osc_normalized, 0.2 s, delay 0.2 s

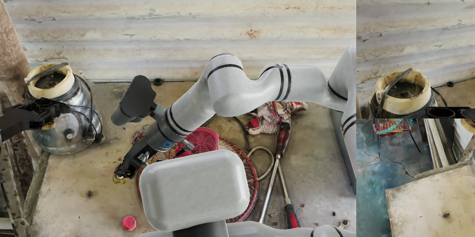R 296 111 155, 13 57 -81, 92 -37 -11, 5. L 437 267 213, 78 -44 -44, -48 -88 2, 43. Camera -149 60 812, 65 -10 -75, -15 -99 0

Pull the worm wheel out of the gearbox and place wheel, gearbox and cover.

[-0.082, -0.008, -0.133, -0.035, -0.062, 0.114, 1.00, 0.129, 0.066, 0.082, 0.012, 0.023, 0.056, 1.00]
